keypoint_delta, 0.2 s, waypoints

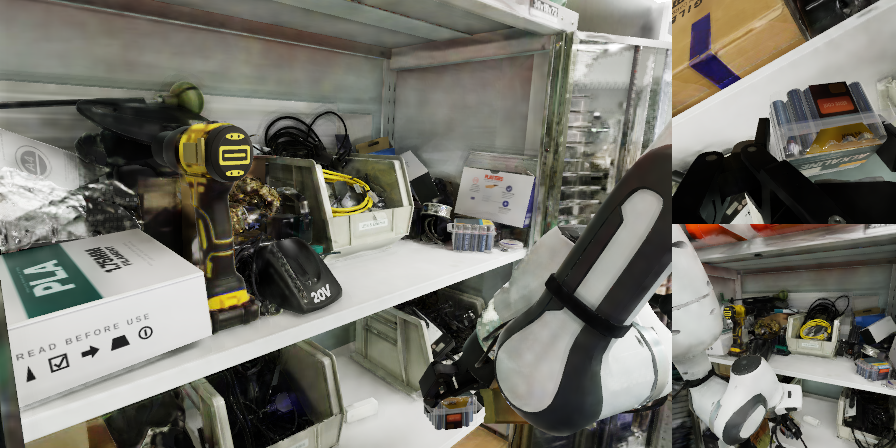R 176 392 585, -25 86 45, -96 -16 -24, 71. Camera 536, 0 20 98, 100 -2 0

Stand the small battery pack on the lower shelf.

R484535510456488501534500517
